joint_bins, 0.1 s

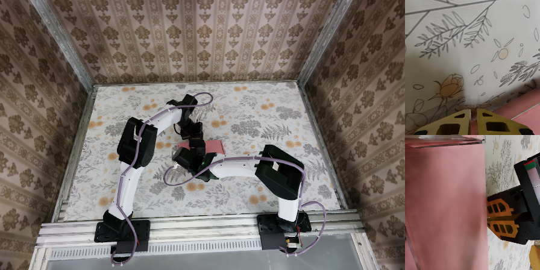R joints 62 109 64 -14 39 -39, 294 24 72, 75 6 -66, 67 -4 75, 78. L joints -30 133 104 -50 25 -28, 383 4 24, -9 -45 -89, -6 -89 45, 0. Camera -146 25 935, 52 -3 -86, -5 -100 1

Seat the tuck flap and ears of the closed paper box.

130 128 124 134 133 128 213 127 128 127 128 128 128 0
